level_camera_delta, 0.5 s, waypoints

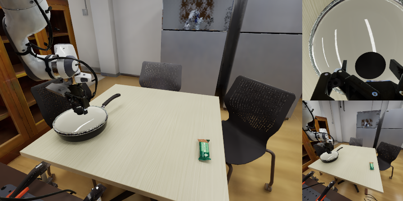R -379 443 738, 0 100 1, -85 0 53, 87. Camera 552, 0 46 89, 100 1 0

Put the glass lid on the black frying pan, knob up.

R498428498498500500501
